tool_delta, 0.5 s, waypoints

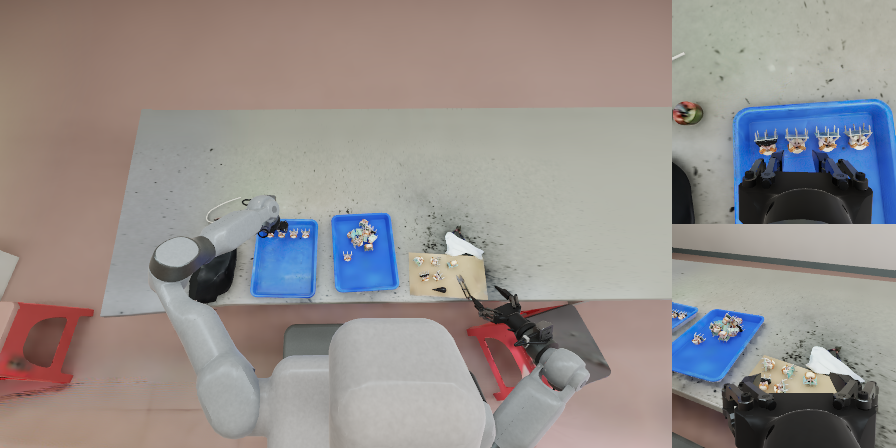R 483 1100 240, -31 57 76, 93 1 37, 89. L -221 1261 519, 2 98 18, 100 0 -8, 39. Camera 1336, 0 92 40, 100 0 0

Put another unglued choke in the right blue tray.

L498499555500499501501
